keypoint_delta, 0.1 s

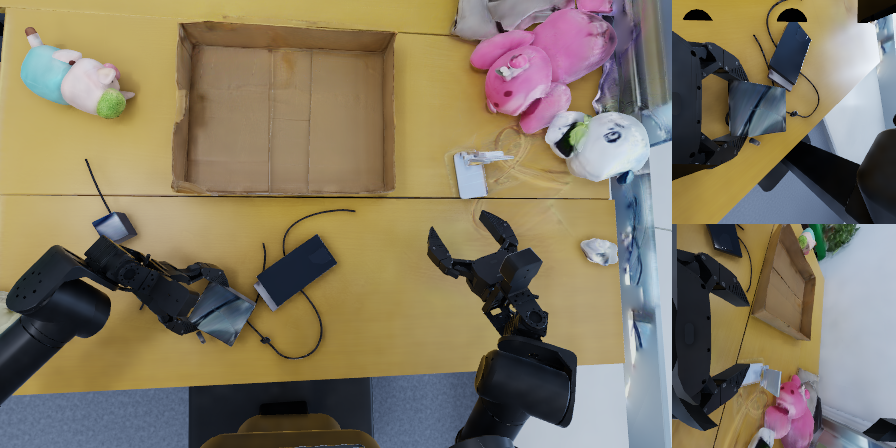R 338 781 86, -26 58 77, 95 3 30, 108. L -139 896 -93, 50 82 -30, -52 0 -86, 88. Camera 912, 13 99 9, 99 -13 0

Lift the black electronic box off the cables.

L500498500520500535478500465
